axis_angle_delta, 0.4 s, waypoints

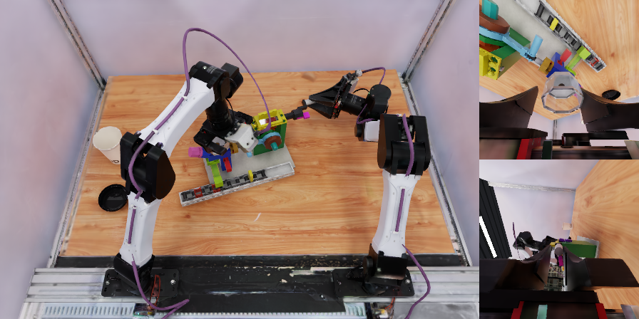R 512 -185 149, 44 90 4, 6 1 -100, 25. L 364 97 158, -10 -15 -98, -81 59 -1, 85. Camera -179 3 955, 51 4 -86, 1 -100 -4

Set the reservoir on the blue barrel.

right position: 0.0 0.0 0.0; rotation: 0.08 0.64 -0.76 0.1; gripper: 2.4
left position: -0.4 0.7 0.5; rotation: 0.05 0.01 1.00 19.8; gripper: 8.6
